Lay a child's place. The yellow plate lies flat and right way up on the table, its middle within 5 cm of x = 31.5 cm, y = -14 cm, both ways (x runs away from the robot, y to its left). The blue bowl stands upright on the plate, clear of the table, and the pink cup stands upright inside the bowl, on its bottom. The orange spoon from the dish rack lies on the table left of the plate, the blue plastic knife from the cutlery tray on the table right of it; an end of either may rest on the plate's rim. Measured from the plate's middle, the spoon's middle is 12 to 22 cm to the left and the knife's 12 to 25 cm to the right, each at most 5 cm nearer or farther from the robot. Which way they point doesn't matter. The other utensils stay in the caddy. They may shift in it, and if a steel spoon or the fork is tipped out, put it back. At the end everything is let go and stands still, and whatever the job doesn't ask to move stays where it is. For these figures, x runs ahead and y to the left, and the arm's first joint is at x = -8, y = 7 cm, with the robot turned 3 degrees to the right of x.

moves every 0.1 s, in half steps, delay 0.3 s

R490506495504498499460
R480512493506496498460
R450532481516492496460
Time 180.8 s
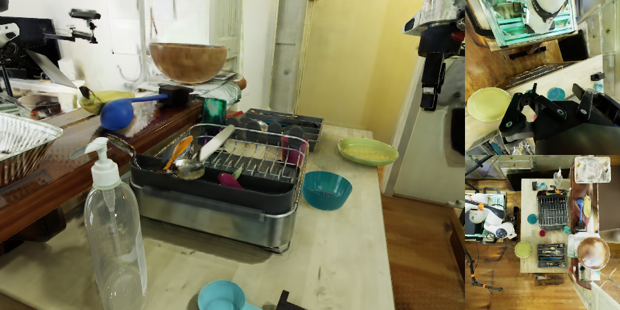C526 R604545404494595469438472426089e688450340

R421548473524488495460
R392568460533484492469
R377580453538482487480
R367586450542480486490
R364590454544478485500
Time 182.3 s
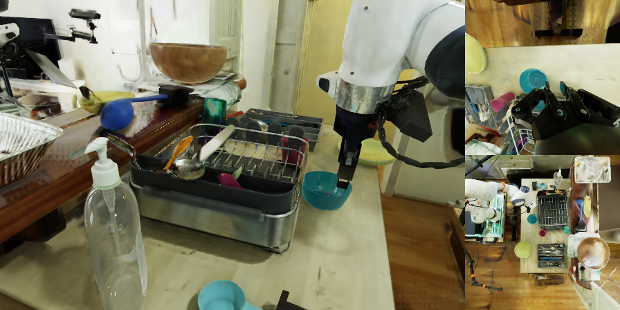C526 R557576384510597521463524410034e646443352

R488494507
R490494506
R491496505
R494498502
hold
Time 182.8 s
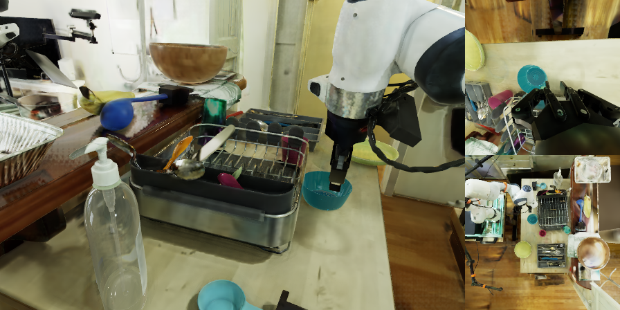C526 R554577384510597523464525410034e642443354

hold
hold
hold
hold
hold
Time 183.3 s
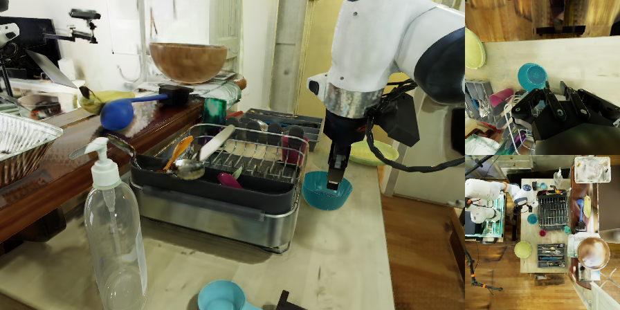C526 R553576384510597524464526410034e642443354

R503510507500492500500
R505520513500486500500
R512546525500470500500
R517568534498458501500
R522580534498462501500
R520582531496472500500
R515572522496482500500
R508560514496488501500
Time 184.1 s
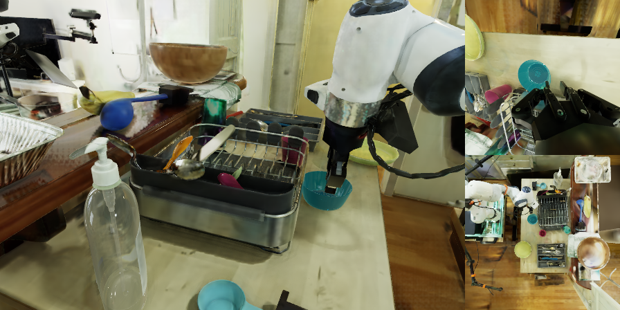C526 R553582388507596527475527407034e639444356

R503540507496492501466
R501522504499496503466
R501508502499498503469
R498500501499500503479
R499498503499500503490
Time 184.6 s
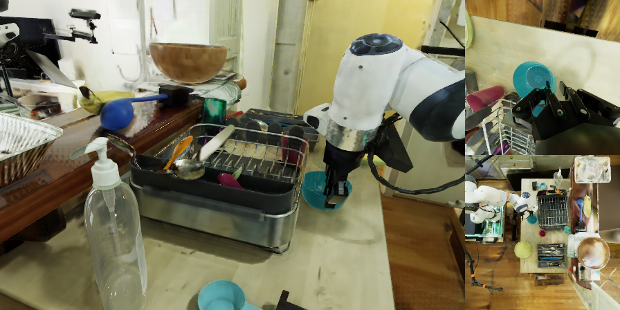C526 R555593392505596526484527405032e632446361

hold
hold
hold
R503498497
R502498495
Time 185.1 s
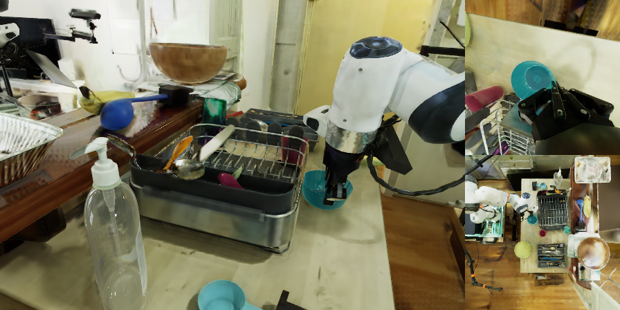C526 R555594392505597526485526405004e631446362

R504498494
R504498494
R507486497
R511474500
R522444500
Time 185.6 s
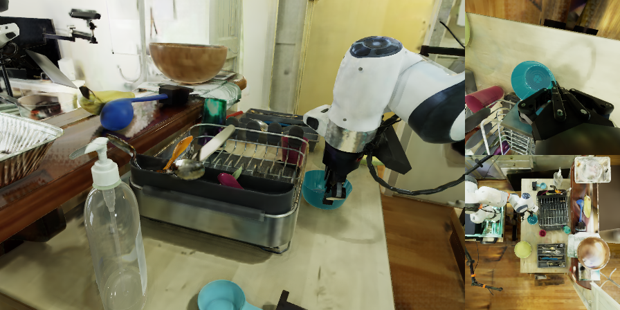C526 R555594392504597526484526405004e631446362

R530414501
R535410502
R535412502
R525428503
R524450501
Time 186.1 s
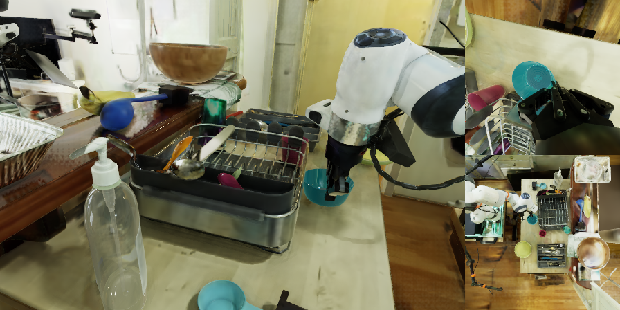C526 R556591392504597524485524404004e634445360

R523474498
R520488497
R516494498
R514492497
R510492498
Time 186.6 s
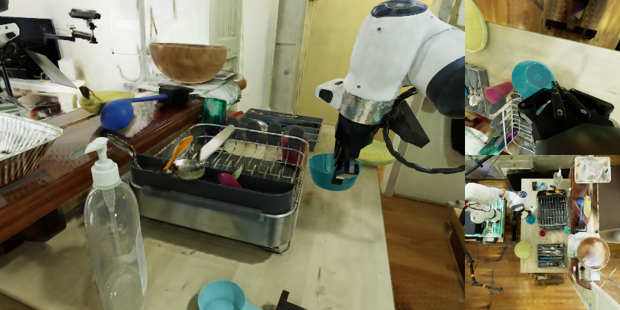C526 R558581393502597526485526405004e645443355

R506492498
R502492499
hold
hold
hold
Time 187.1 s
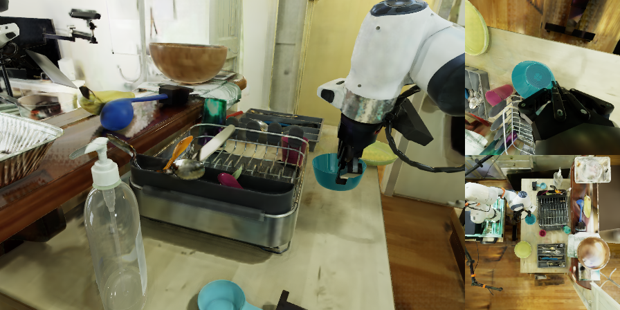C526 R560580392504597525485526405004e646443354

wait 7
R508504514500502500497
R515504528
R541502568500508500497
R562502605500514500497
R584500641501516502497
R593498659501518504497
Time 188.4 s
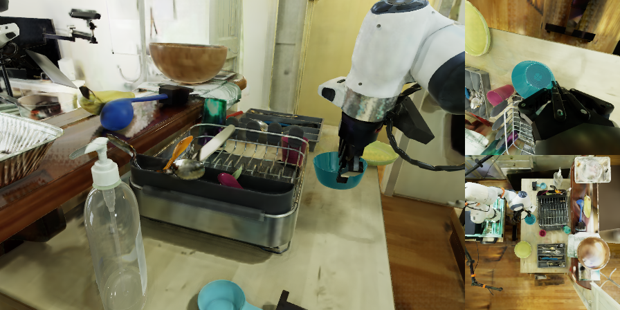C526 R561580393505597525484526405004e647442354

R598496666504516505497
R596496667505516507497
R595498663507514506497
R593500664506514504497
R590502667505514502497
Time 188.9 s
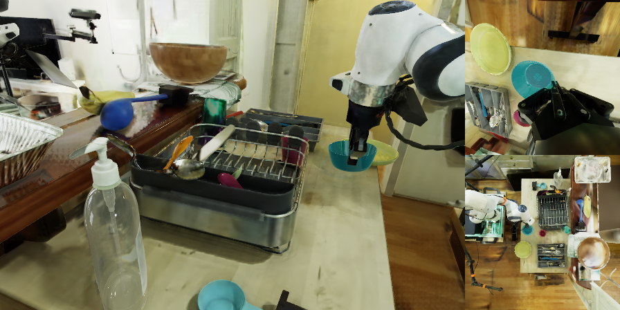C526 R577580418510597522472524407004e649442357

R588504672505516502497
R576514664505514502497
R569522651504512500497
R543552612504508500497
R521578578
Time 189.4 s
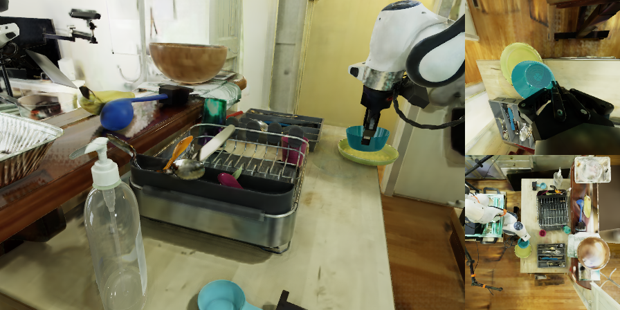C526 R596578446511597522461524411004e650443363

R503584546
R497578531
R496560527
R498544529
R498528529507502502497
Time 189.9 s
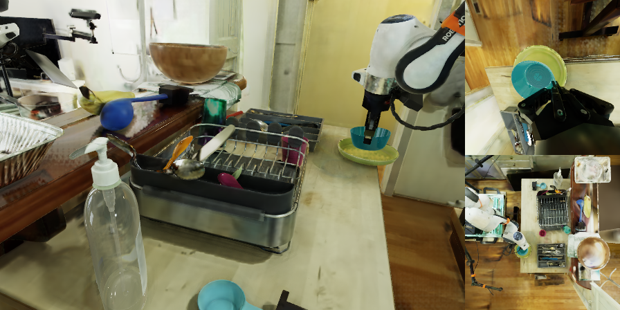C526 R604586460512597521457524413004e644445373

R499516526507502502497
R501510525507500502522
R502510523507500502522
R502510523507500502520
R502510521507500502510
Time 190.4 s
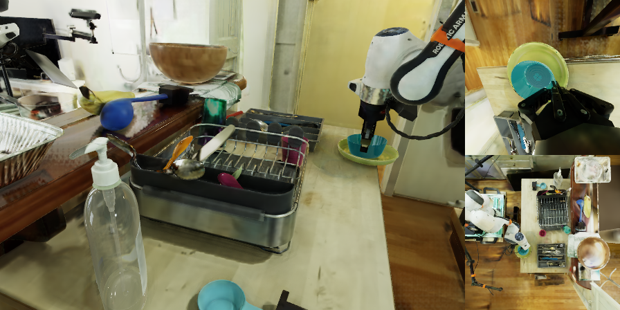C526 R604592461512597520457524413004e640448378

R503510518
R501508513
R500504506
hold
hold
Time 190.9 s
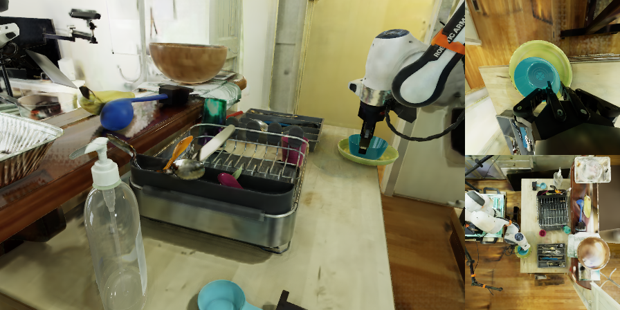C526 R604593463512597523457526414026e639448379

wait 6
R498482494
R496466491
R491434478
R489408461501500497500
R486426426511500489500
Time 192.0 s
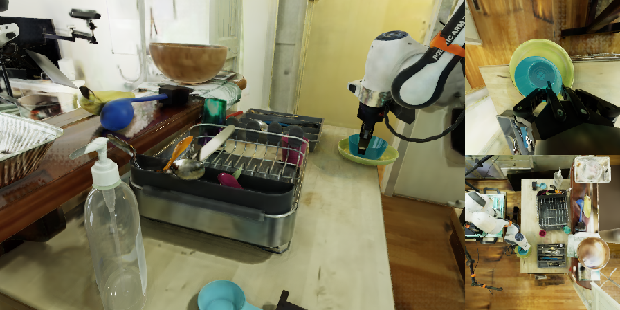C526 R604593464512596524457526414026e638449380

R485452394520500486500
R490482386522502485500
R497500396518502486500
R506500433512504491500
R510496464506504493500
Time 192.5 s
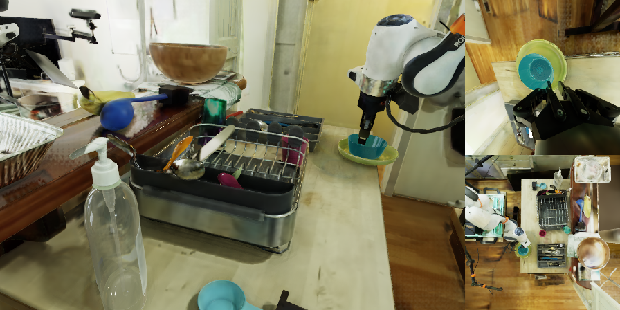C526 R600583458514594532458535416026e645445371

R512492482502504495500
R511490489502502495500
R511490489
R511492489
R508492488
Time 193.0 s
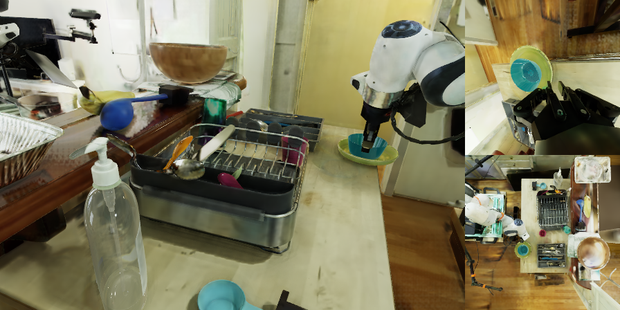C526 R599584449517591537459541419026e647444366

R503494490
R502496493
hold
hold
hold
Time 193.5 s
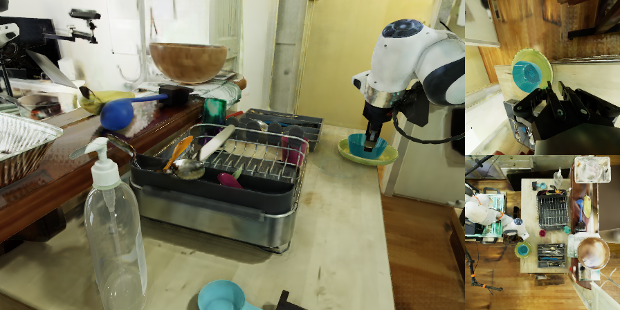C526 R600583448519591538459542419026e648443365

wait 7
R503520507
R505536513
R510560522
R512580532
R508584538
R504580539
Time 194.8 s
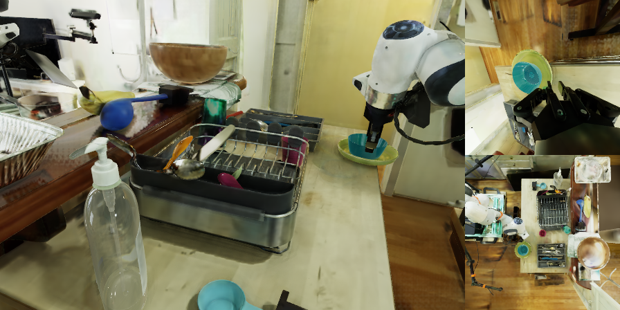C526 R601584447520590539460543419026e647444366

R497560531497500503475
R492540524498500505475
R488522518498498505478
R488512513498498505488
R490512508498498505500
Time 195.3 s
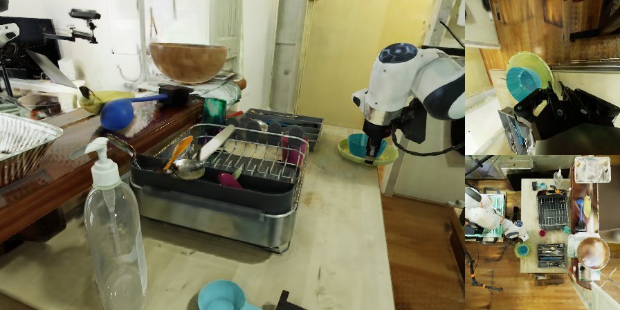C526 R604595451522590538460544420018e640446375

R492512507498498505500
R492512507498498505500
R494512507
R497510503
R498510501
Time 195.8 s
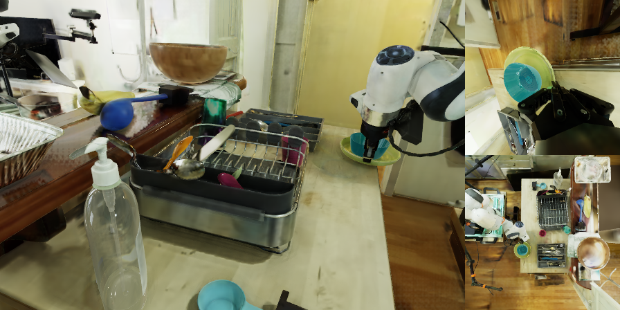C526 R604596452521590538459544420004e639447376

R499510498
R499496498
R501482497
R501450497
R501416497
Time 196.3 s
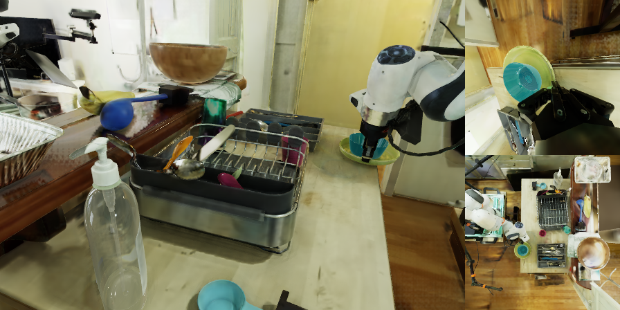C526 R603596453519590538459543419005e639447377

R501404497
R506400493
R513422484
R516446475
R517464472498502494496
R517472472498502494496
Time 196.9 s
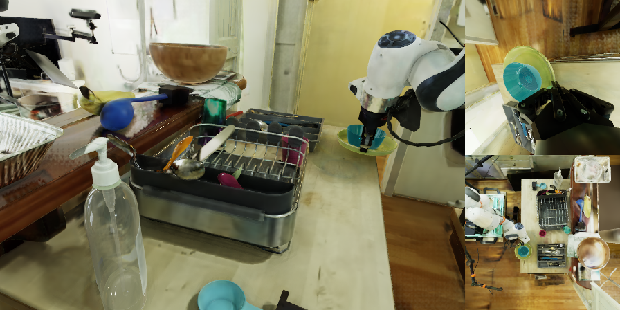C526 R601589456517591538459541419005e642446373

R513474478
R508474488
R505478496
R501486502
R500494504
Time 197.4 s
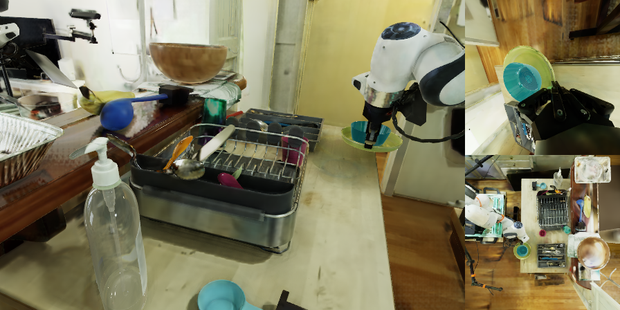C526 R603584453519591537460541418005e646444368

R498502505
R497504503
R497506503
R497506503
R497506503
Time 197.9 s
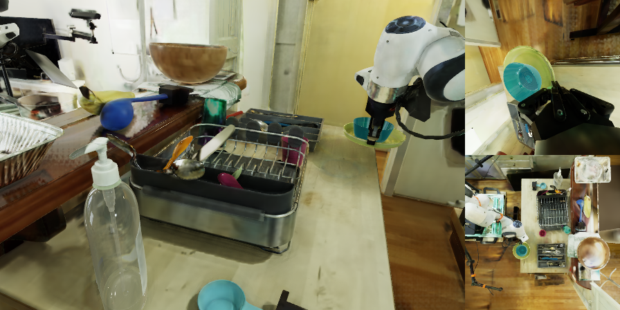C526 R603581452519591538459542419005e649443365

R498506505
R498506505
R498504505
R498504505
R498502505
R498500505
R497500503
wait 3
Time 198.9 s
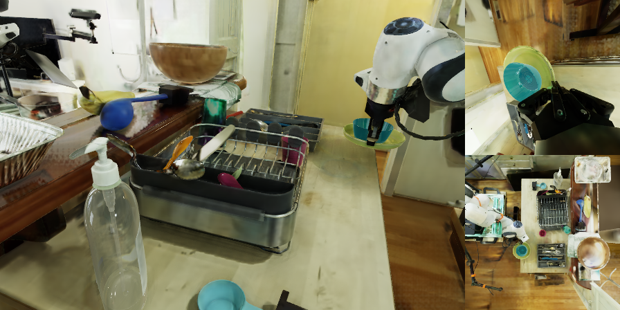C526 R603582452519591538460542419005e648443366

hold
R491500488
R481500479
R459500449500496500496
R440500422
R419500390500494500496
R409496370501492497496
R412492365501492497496
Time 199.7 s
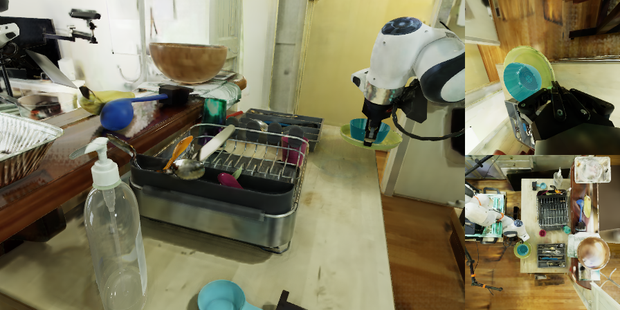C526 R600582451518591538460542418005e648444366

R417488369503492497496
R441504396
R462522423504498499496
R486546458
R504568481
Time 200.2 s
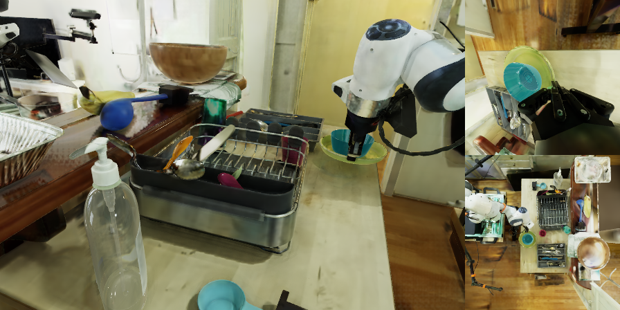C526 R581584430515591538466541415005e644443363

R509566496
R503558501
R498544505
R495532510
R495520510
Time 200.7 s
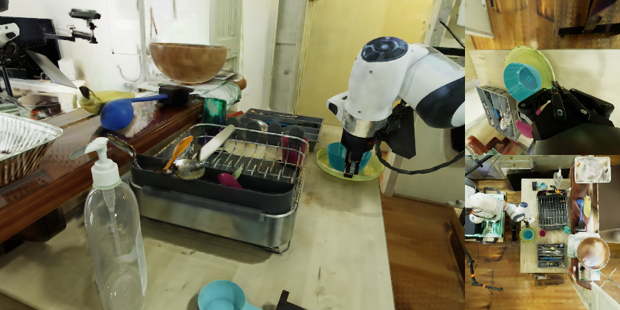C526 R576592419516591539468542415005e638445364

R497512510
R499508509501498504521
R500508506501498502521
R500508506501498502520
R500508506501498502510
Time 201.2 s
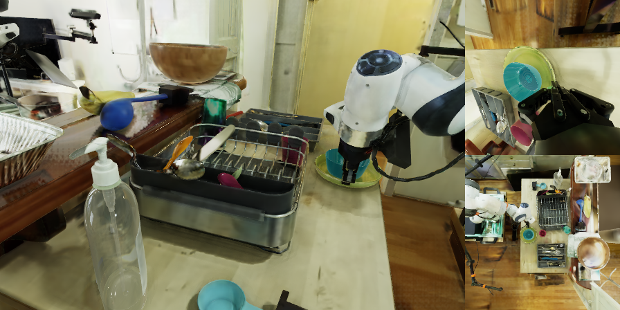C526 R576596419517591539467542415005e633446367

R500506506
R501502504
hold
hold
hold
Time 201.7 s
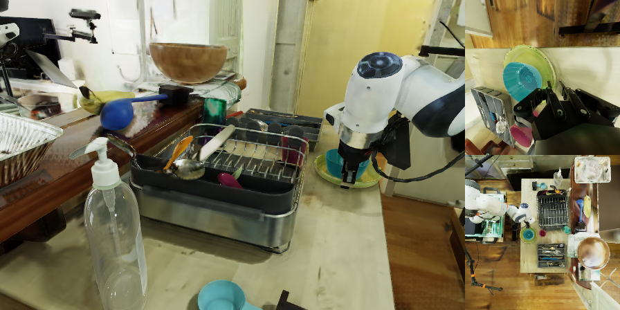C526 R576597420516591539468542415026e633447368

hold
hold
hold
hold
hold
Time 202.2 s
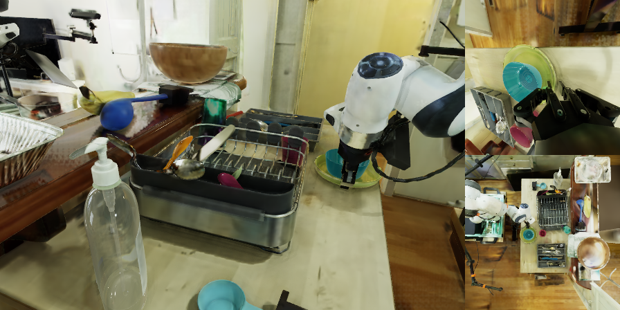C526 R576597420515591539468542415026e633447368

hold
R500484494
R498472488
R492432473
R489398461498502501500
R491374476492502501500
R493366492486502503500
R497384542471504509500
